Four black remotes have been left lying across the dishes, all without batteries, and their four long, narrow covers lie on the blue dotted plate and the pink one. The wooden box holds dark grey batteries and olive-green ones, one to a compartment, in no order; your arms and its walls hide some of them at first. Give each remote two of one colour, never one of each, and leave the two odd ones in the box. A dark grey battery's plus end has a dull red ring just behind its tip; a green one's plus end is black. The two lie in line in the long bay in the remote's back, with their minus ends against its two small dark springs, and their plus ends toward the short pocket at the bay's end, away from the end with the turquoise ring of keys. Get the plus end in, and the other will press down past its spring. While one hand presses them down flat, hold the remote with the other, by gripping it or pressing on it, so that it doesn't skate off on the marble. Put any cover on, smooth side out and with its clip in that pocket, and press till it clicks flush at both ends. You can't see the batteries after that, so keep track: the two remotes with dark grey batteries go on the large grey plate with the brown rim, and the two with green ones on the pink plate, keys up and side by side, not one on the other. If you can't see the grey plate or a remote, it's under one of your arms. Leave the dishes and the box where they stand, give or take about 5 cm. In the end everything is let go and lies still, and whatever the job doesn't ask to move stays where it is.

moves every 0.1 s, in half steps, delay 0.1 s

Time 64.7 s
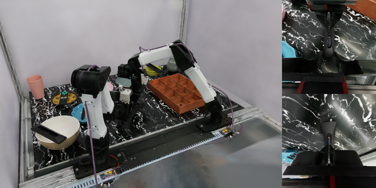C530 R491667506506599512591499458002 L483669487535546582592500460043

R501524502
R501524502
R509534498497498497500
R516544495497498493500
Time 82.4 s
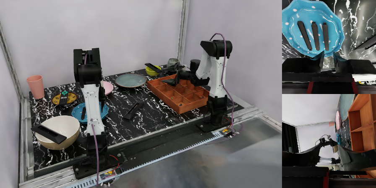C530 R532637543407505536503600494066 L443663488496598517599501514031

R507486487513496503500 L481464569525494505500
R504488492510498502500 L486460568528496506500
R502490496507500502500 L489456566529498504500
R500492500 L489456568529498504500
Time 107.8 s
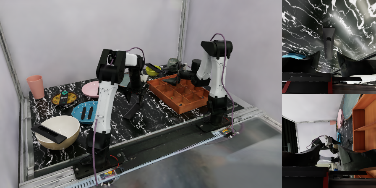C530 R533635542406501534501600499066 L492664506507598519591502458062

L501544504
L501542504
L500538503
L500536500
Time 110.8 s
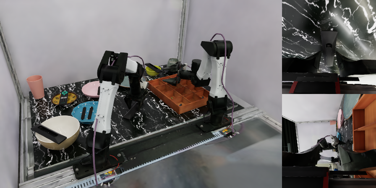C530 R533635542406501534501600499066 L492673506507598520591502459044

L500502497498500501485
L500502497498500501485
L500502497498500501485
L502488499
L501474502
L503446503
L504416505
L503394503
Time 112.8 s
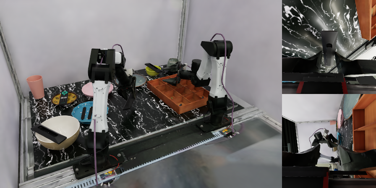C530 R533635542406501534501600499066 L487657511542588520590461482044

L523402525517480435490
L521400529520480435490
L520398528520480435490
R475498485 L520398525521482440490
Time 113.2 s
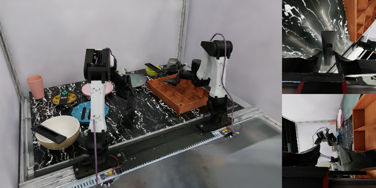C530 R533635542406501535501600499066 L486656513561574528578438495044

R448498470 L520398525520486445490
R428496458 L520396525521488450490
R418496450 L520396525522490451490
R423494456501506502500 L516396520522490451490
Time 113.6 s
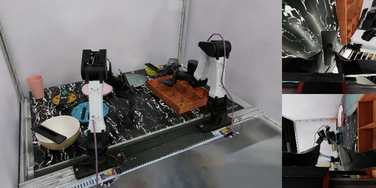C530 R522635535405501530501600499066 L486654516570562536565424503044

R427496464500510500500 L512396521521490452490
R427496467500512500500 L509394521522490454490
R427496467500512500500 L509394521522490454490
R427496467500512500500 L508394519523492455490
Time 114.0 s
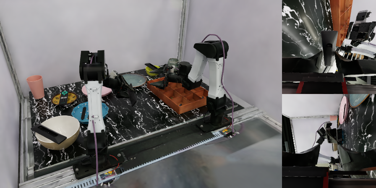C530 R509635527405502530502600500066 L486652518576549543551414509044

R432496473501512502500 L507392518524492457490
R439494482501512502500 L507392518525494461490
R447494492501512502500 L505394516526496466490
R455496498500512500500 L506396513526500471490
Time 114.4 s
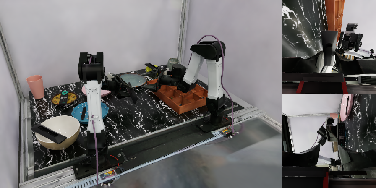C530 R501634521405500531501600501066 L486650520578539549538408512044

R460502499499510498500 L505402509524502475490
R466508499497508497500 L504410505522502480490
R475508505497506497500 L503420500520504484490
R485510507497506497500 L503422503520500476490
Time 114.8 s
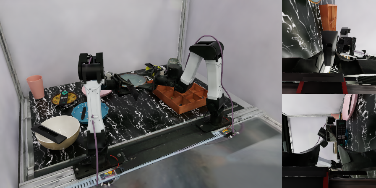C530 R496633519406500533500600501066 L486647521579530553530405510044

R491508508 L499418506520496471490
R492508506 L498422507519494469490
R493506503 L498424510518494465490
R491506502 L496428514518492462490
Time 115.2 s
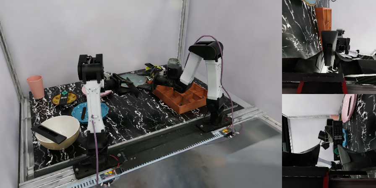C530 R496633520406501535501600501066 L485642523579518559515402509044

R491506502 L496436511517492463490
R493504501 L497440505515496475490
L497438505516498485490
L497438505518498493490
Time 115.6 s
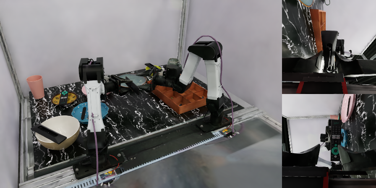C530 R495634520406502535502600500066 L485641523579508561503401510044

L495448504517500496490
L495454504514500499490
L497458503514500499490
L497464503512500498490
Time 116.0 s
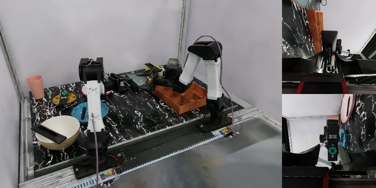C530 R495634520406502535502600500066 L485639524579506562501400507044

L500466503510500500490
L500472503508500501490
L501476502507500502490
L500478503507500502490
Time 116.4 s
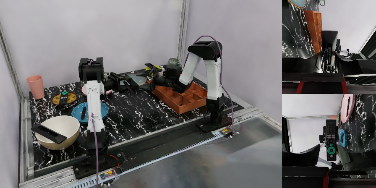C530 R495634520406502535502600500066 L485637524579504562501400505044

L500480503507500502490
L500488503
L500496503
hold
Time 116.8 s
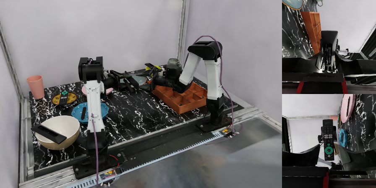C530 R495634520406502535502600500066 L485634524579502562501400502044

hold
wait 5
L500504500
L500504500
R529498513
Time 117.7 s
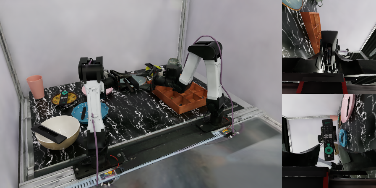C530 R495634520406502535502600500066 L485634524579502562502400502044

R555500527
R553500524
R570500526
R574494515503494503500
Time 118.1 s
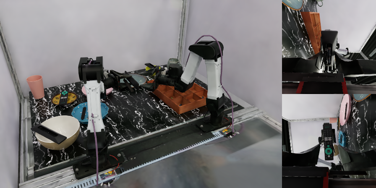C530 R501635526407503538503600499066 L485634524579503562502400502044

R584492522503476503473 L502516493497504503490
R589494533503462503473 L503530487495508507490
R584496530501448502480 L505544483495512509490
R573500523501436502500 L505554481494514512490
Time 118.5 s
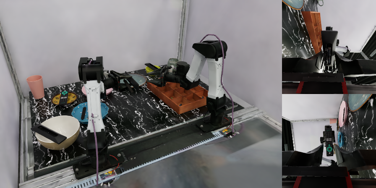C530 R515633537404500528501600501040 L485637523580505560505400503044

R569510516499430498500 L505560478493516513490
R574518512493428495500 L505566478491516515490
R555520494491444495500 L507570477490518513490
R536516478489460493500 L505574475489518512490
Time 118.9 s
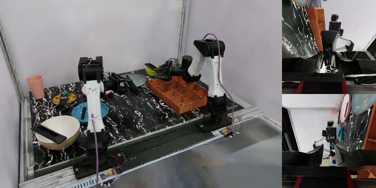C530 R523633544400499505499600505040 L486641521582511556511401503044

R520516468488476494500 L507576474489518512490
R510514474489484496500 L506582472486518511490
R509508485493492498500 L507580474483516517490
R507508492493494498500 L508574475481516521490
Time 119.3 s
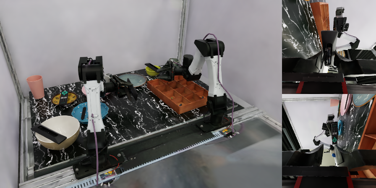C530 R525634540400500495500600502040 L486647520584518551519402503044

R506508495493498498500 L511568476482514525490
R504506499493500498500 L513564474481514528490
R503506500 L514562473481512528490
R503504500 L514558473483512529490
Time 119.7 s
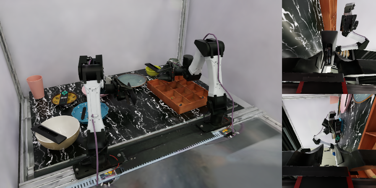C530 R525635540400501493501600500040 L485654519583531546532405506044

L520554471483512529490
L522552470483512529490
L519546472482512535490
L515540475483512539490
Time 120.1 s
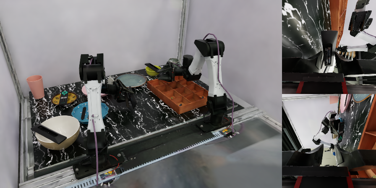C530 R525635540400501493501600499040 L486659518579545542546412509044

L512534477484512544490
L511534473483512545490
L510536468481510546490
L508534468481510546490
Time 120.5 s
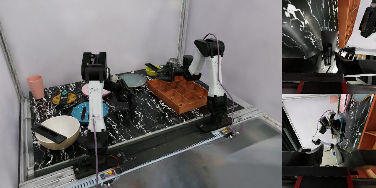C530 R525635539400501493501600499040 L487661518569563537564424509044

L506532469482510548490
L506530472482508548490
L503528475484508547490
L500528474484506547490
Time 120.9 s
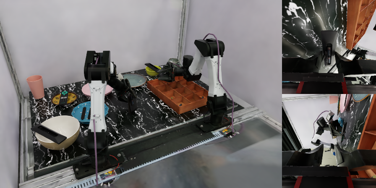C530 R525635539400501493501600499040 L488663517552579532582443508044

L497528474484506544490
L494530474484504544490
L494534474484504544490
L494536474484504544490
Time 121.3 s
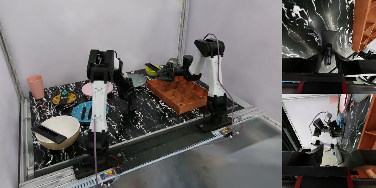C530 R525635539400501493501600499040 L488662517538587530590458507044

L495538475483504545490
L494542477483504545490
L493548475481504546490
L489552470479504548490
